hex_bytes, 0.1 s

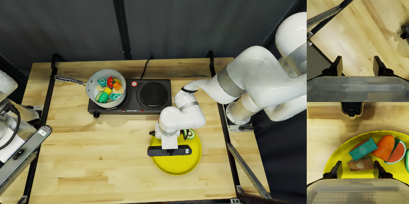R 65 855 195, 0 100 0, 100 0 3, 64. L -395 600 111, 0 100 0, 57 0 82, 59. Camera 886, 1 91 40, 100 -1 0

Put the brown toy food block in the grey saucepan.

8028098227FB8017E7316800800800800800800541
